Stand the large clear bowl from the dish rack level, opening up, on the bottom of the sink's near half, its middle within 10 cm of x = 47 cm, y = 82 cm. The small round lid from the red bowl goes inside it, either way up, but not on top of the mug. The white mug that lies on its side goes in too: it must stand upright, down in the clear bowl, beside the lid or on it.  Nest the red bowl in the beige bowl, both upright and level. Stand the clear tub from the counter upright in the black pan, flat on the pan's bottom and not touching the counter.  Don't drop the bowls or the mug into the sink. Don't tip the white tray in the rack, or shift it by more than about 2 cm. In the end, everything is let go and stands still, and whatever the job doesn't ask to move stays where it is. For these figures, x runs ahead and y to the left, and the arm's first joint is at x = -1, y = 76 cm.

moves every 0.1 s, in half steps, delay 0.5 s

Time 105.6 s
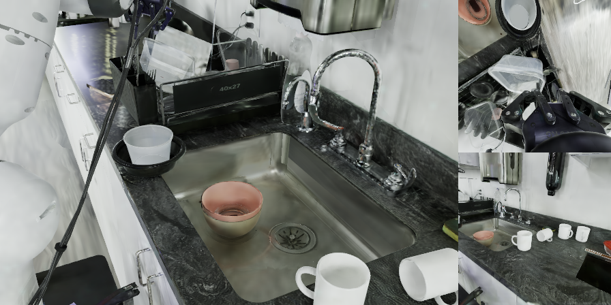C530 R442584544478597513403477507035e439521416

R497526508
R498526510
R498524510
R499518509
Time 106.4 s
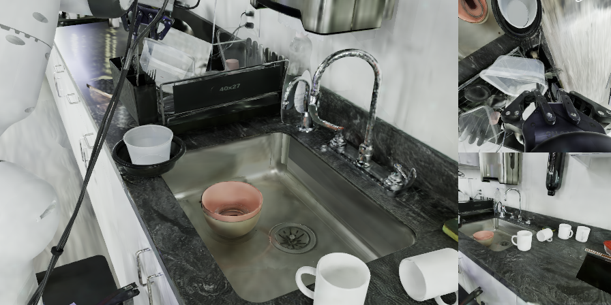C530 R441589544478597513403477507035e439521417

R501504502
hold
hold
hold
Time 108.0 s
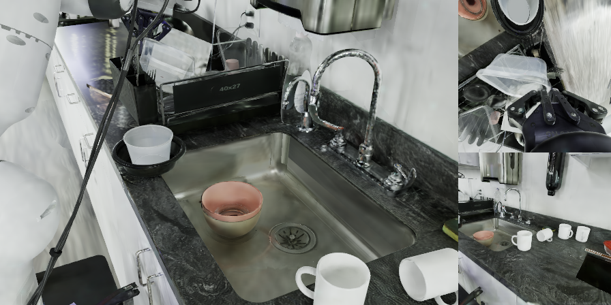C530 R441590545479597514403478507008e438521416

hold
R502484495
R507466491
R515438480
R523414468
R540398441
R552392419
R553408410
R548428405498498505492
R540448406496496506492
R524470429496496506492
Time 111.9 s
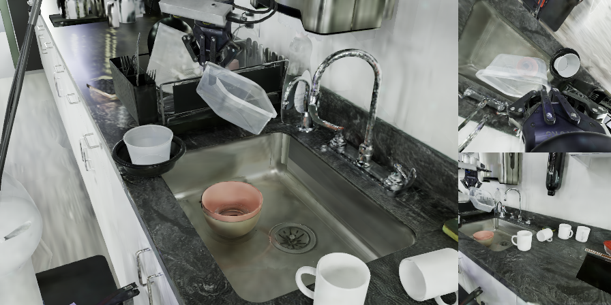C530 R490590476493600502415493551008e431496376

R546550476496514495492
R551556476496516495492
R559564470493518494492
R550554479494514496492
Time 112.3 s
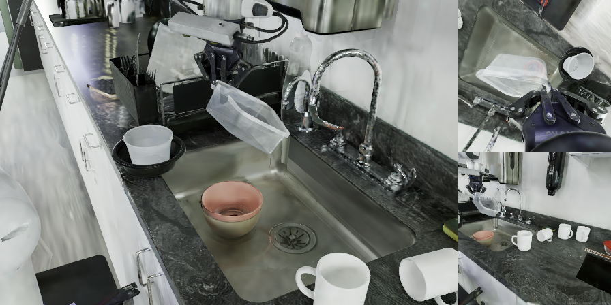C530 R495596470495600500418496557008e431496376

R551556478494514496492
R553558477494514496492
R560564472494516496492
R550552479497512497492
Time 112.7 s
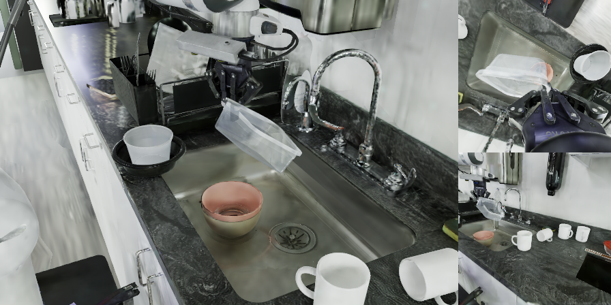C530 R501605463497600497424500565008e434496377

R553556477496514495492
R555558476496516495492
R559566470493518494492
R550554479494512496492
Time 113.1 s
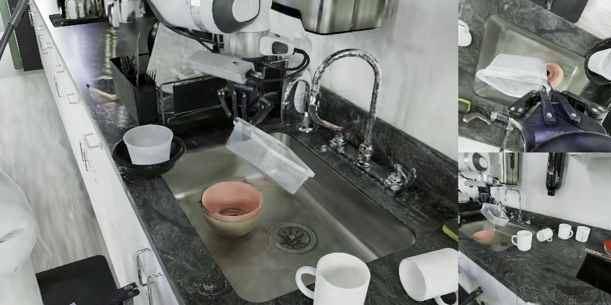C530 R507613457499600494429504570008e437498379

R553558477494514496492
R557560476494514496492
R560564472494516496492
R554556479494514496492
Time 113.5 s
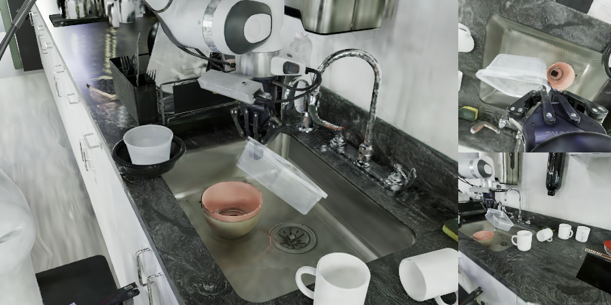C530 R513620452500600491435507575008e441499380

R551552482497512497492
R547546488497510497492
R544538492497510497492
R541534495497508497492
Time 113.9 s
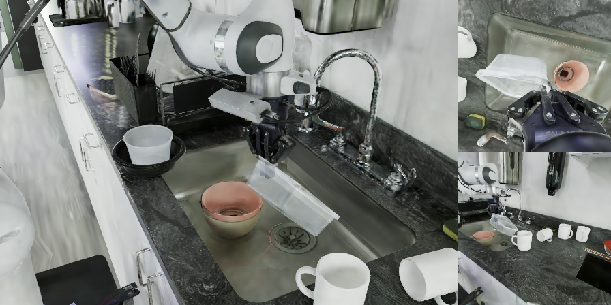C530 R519628447501599488441510580008e445501383

R539528499497506497492
R538524501497504497492
R536522502
R535520505497504499492
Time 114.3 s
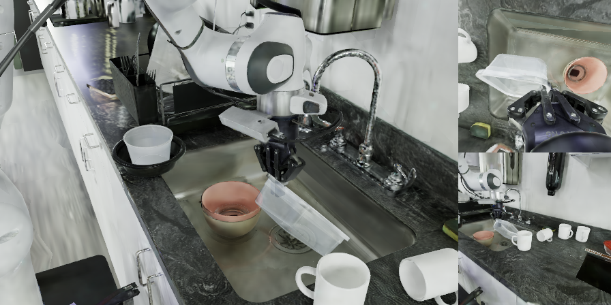C530 R523635442501599486446513583008e449503385

R534520503
R534522503497504499492
R533518505
R530514509
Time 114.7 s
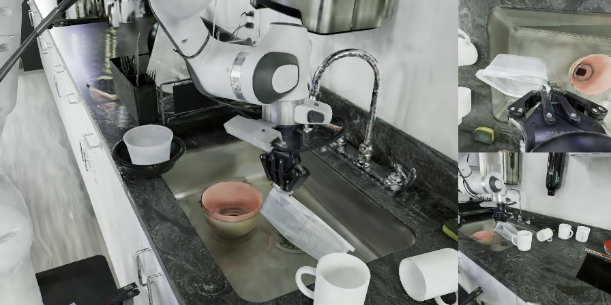C530 R525638440502599484448514584008e451505386

R526510510
R523508512
R523506512
R519506509
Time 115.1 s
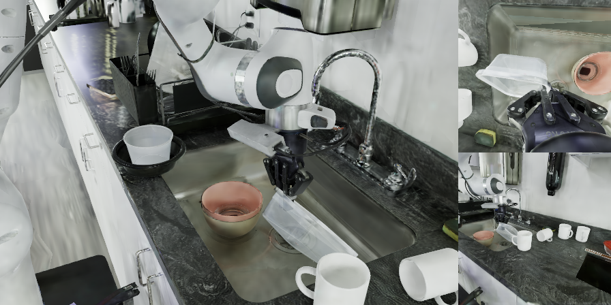C530 R527640438502599484450515586008e452506386

R514506507
R506506504
hold
R496498500
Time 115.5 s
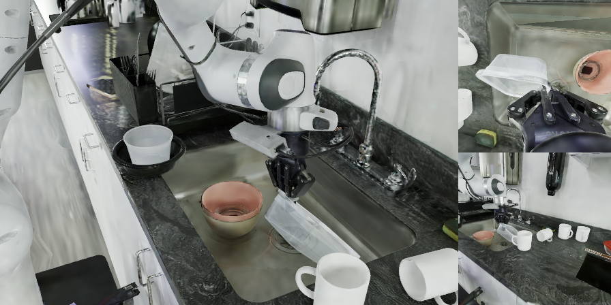C530 R528641439502599483451515586008e453507387

R493496499
R493494499
R495494498
R494494496
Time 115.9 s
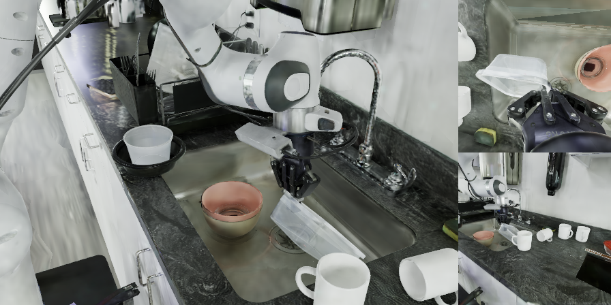C530 R531642440502599483451516586008e455508388

R496494495
R496494495
R496494495
R497494497
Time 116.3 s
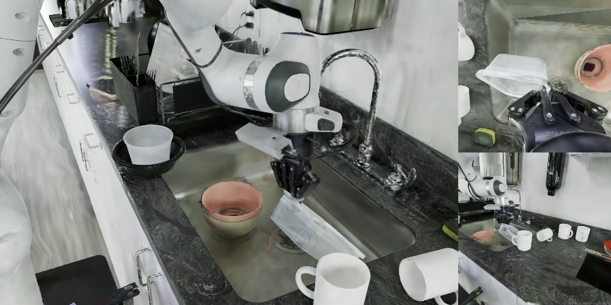C530 R531642440502599483450516585008e455508388

R497496497
hold
hold
R497502499
R497502499
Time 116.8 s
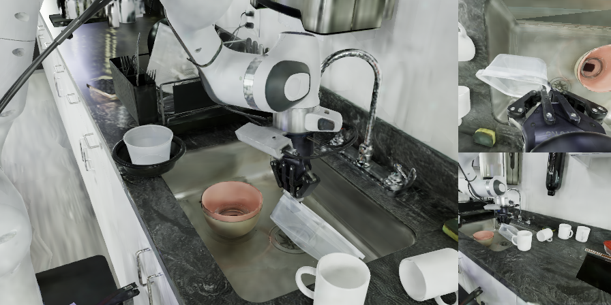C530 R530641440502599483450516585008e455508388

hold
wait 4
R500522500
R499544498
R500572500
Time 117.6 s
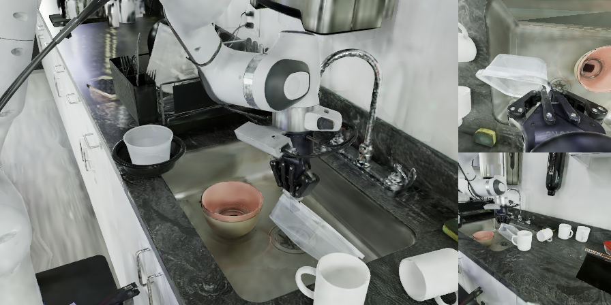C530 R530641440502598483450516585008e455508388

R503598503
R507588506
R500576500
R493560494
R484544487
R476536480
R470536476
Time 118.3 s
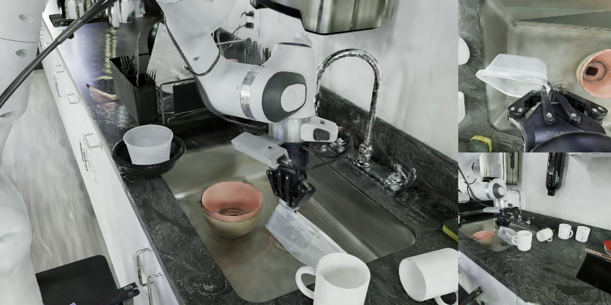C530 R528650438501598482450516585008e457510390

R469536474
R462542468
R458550464
R460558463
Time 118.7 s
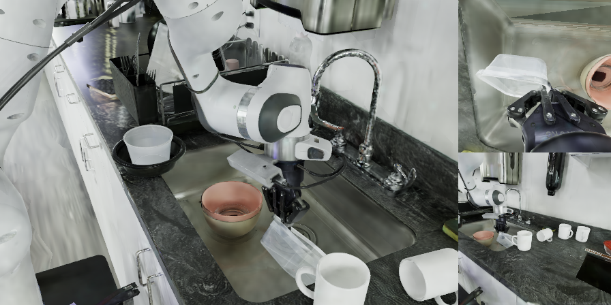C530 R524657436501598482450516585008e459512391

R465562463
R475556472
R483556477
R488554483
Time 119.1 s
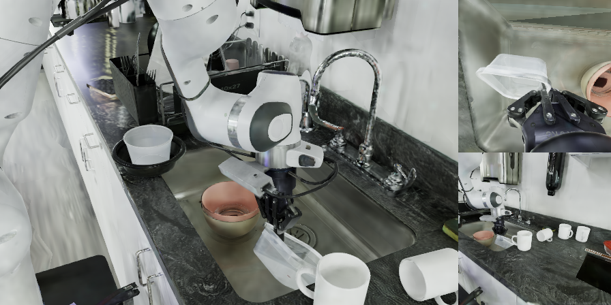C530 R521659434502599484450515585009e458511391

R493552488
R497546493
R500544496
R500544496
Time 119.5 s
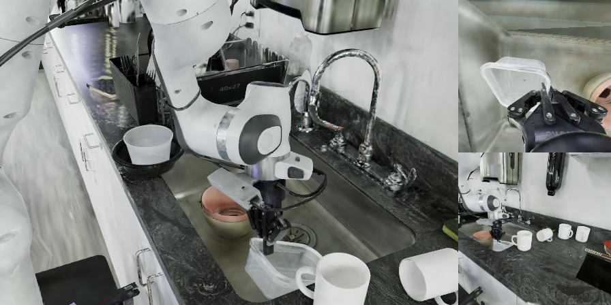C530 R516663430502599483450515585009e458511391

R500544496
R499546494
R500544496
R503538497
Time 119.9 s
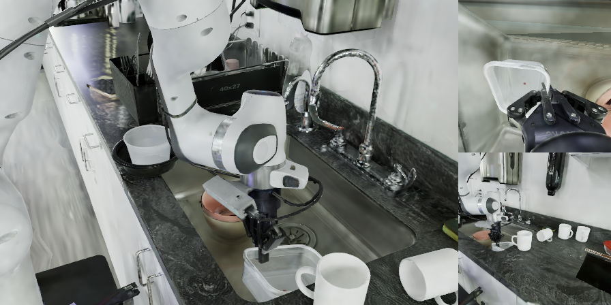C530 R514666428501599483450515586008e458511391

R506534499
R507530501
R507528501
R507526501
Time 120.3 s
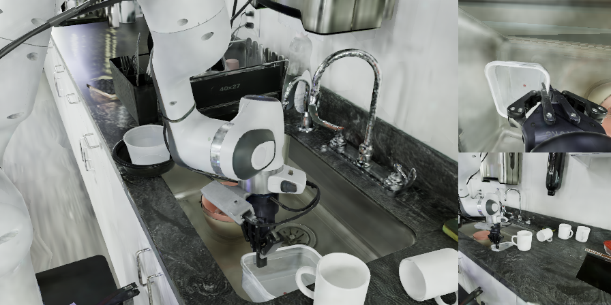C530 R513668427501599483451515586008e459512392

R507524501
R505518502
R508510503
R509502505
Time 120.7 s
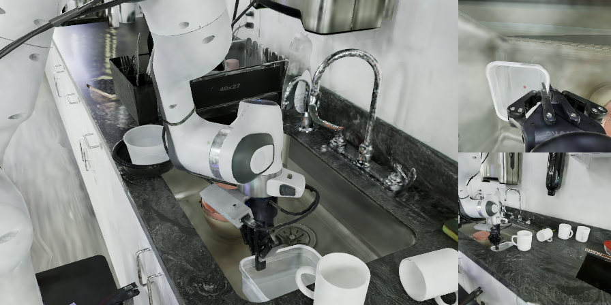C530 R513670427501599483451515586008e460513393

R506498504
R503496503
R500496500
R500496500
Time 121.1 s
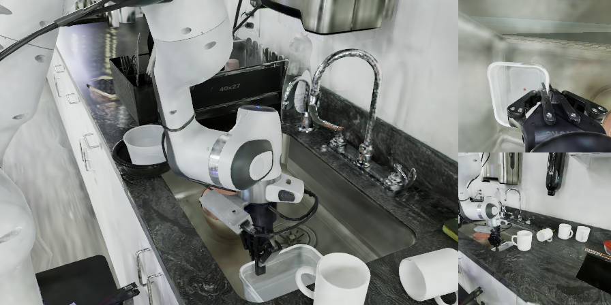C530 R513673427502599483450516585008e461515394

R500496500
R500496500
R500496500
R500496500
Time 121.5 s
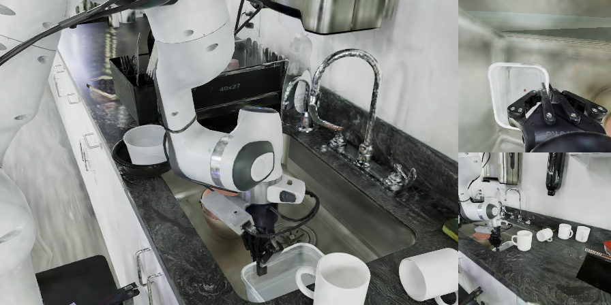C530 R514673428502599483450516585008e461515395

R500496500
R500496500
R499496498
R499496498500500500520
R499496498500500500520
R499496498500500500520
R499496498500500500510
R499496498
R499496498
R499496498
R499496498
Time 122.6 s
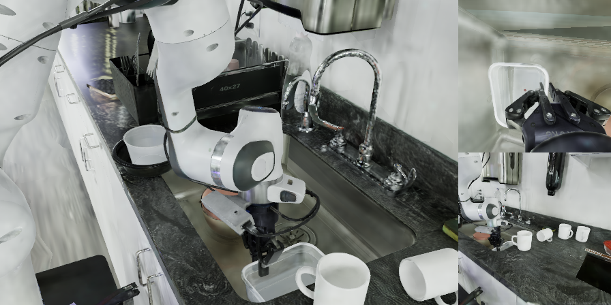C530 R514673428502599483450516585028e461515395

R499496498
R499496498
R497496499
R497498499
R496472502
R495446504
R491404519500502500500
R485370530500506500500
R471386554498520501500
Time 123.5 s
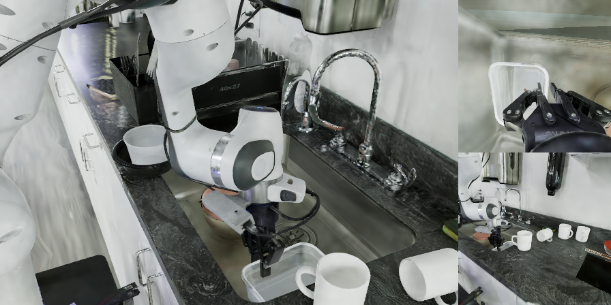C530 R514673428502599483450516585028e460514394

R457416573496532500500
R454456576496534502500
R452490586494538502495
R454512591494542502495
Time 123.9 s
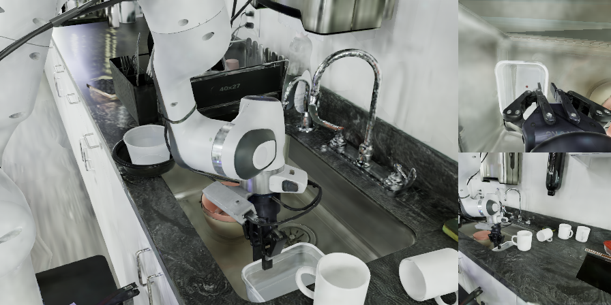C530 R515661430503598481452518586028e455510391

R465520580494538502500
R467526586494540502500
R469528585493540503500
R471528584493538505500
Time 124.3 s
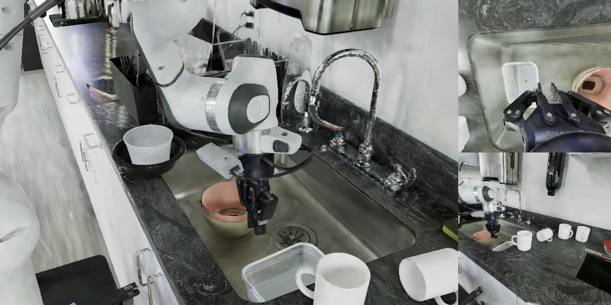C530 R509650439502598478466521592025e449506390

R479526568495528504500
R480526561498524505495
R482524554498522505495
R480522550498522505500
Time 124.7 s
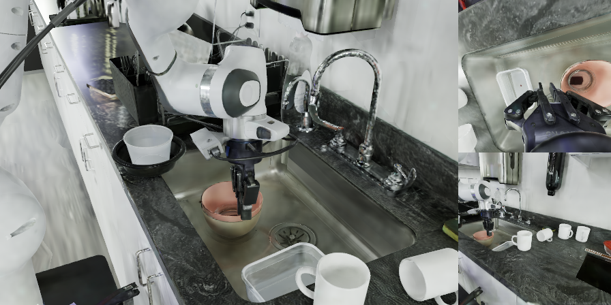C530 R504650447499597475482525595023e449508394

R482522549500520504500
R480522545500516504500
R481522541500514504500
R482522538500514504500
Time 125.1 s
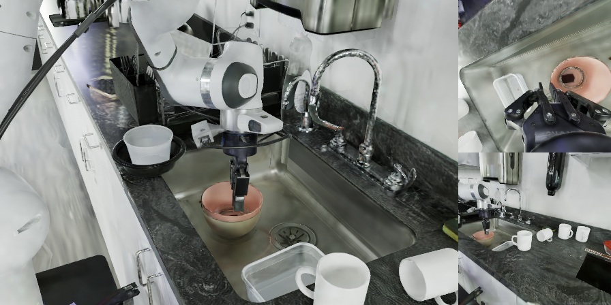C530 R502651454496596472493527596018e449511399

R482522538500514504500
R482522538501514506500
R484522533501510506500
R488522527501508506500
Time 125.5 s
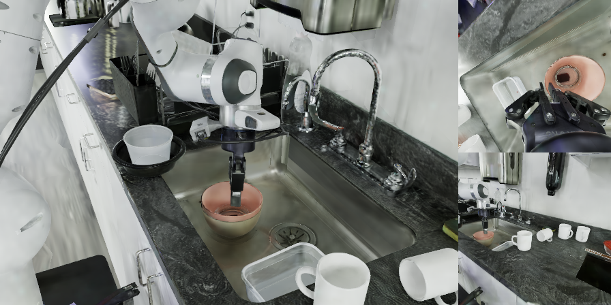C530 R500651459495596471501529596018e450513402

R488522523501506506500
R489522520502504506500
R489522520502504506500
R489520520502504506500
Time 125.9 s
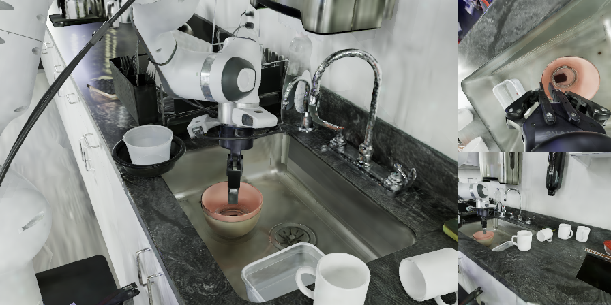C530 R499651461494595471505530595018e450514403

R490518517
R495514513
R499508507
hold
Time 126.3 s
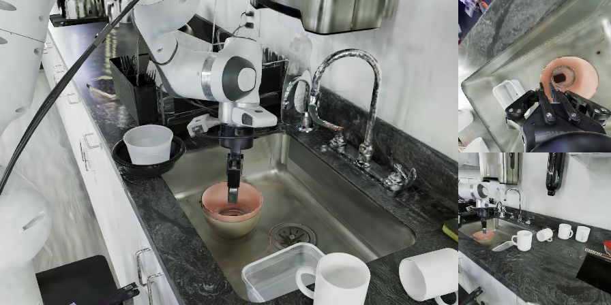C530 R499651462493595471506530595018e450515404

hold
R501496497
R501496497
R500496496
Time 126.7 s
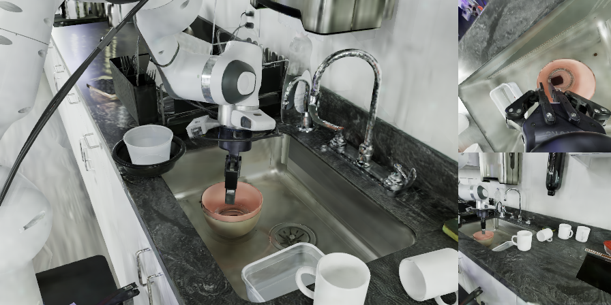C530 R498654464491595471507530595018e451516405

R498496496
R498496496
R498496496
R498496496
R498496496
R499516498
R499536498
R500556500
R503572503
R505578507
R506572508
R509556511
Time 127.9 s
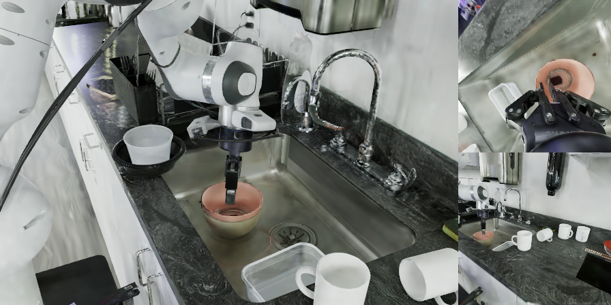C530 R498655464490595471506530595018e452518406

R510544513
R513538514
R513536514
R513534514
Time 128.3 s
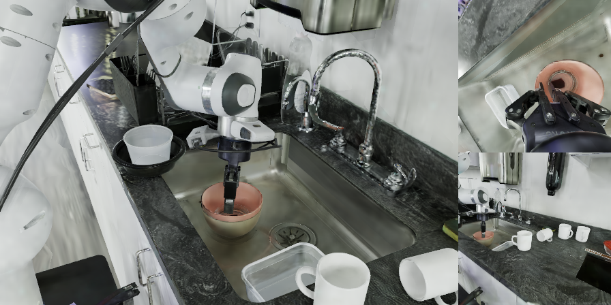C530 R497663463490595470506530595018e453520408

R512534512
R512536512
R512536512
R512532512
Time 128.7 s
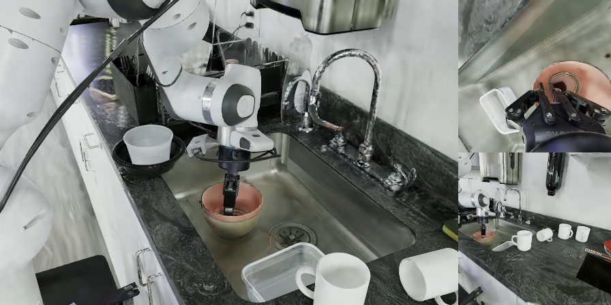C530 R497666463490595470506530595018e454522410

R512526512
R511522510
R511520510
R509518507
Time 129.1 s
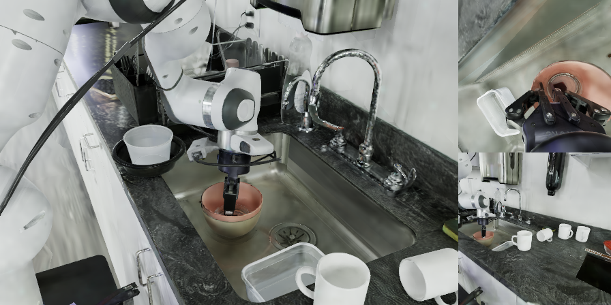C530 R497668463490595471506530595018e455524411

R506514504
R503508503
hold
hold
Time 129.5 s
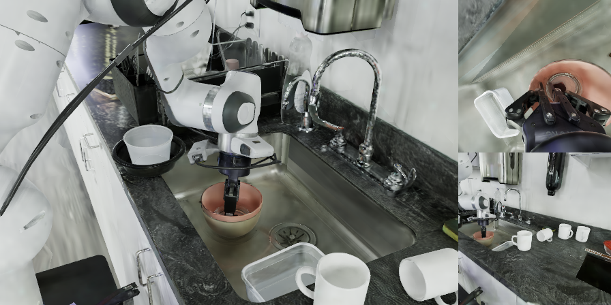C530 R497670464490595471506529595018e455525412

hold
hold
hold
R499498498500500500482
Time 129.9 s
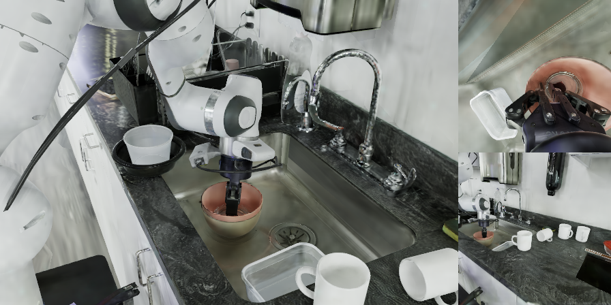C530 R498672465490595472506529596018e456526413

R499498498500500500482
R499498498500500500485
R499498498500500500492
R499498498500500500492
